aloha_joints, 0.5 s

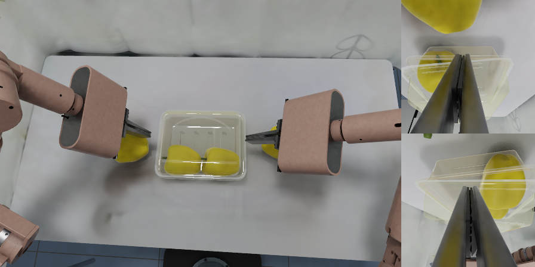R joints -65 93 95 -95 42 111 114, 454 -93 95, 8 68 -73, -99 14 1, 0. L joints -127 -92 124 -99 -43 110 -144, 458 153 99, -1 -42 -91, 100 -1 -1, 0. Camera 292 -22 711, 27 7 -96, 5 -100 -6
[-2.215, -1.605, 2.165, -1.721, -0.744, 1.923, -2.513, 0.00, -1.132, 1.616, 1.654, -1.665, 0.735, 1.932, 1.982, 0.00]

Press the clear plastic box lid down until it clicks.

[-2.340, -1.625, 2.131, -1.614, -0.791, 1.940, -2.499, 0.00, -0.936, 1.566, 1.583, -1.582, 0.755, 2.084, 1.982, 0.97]
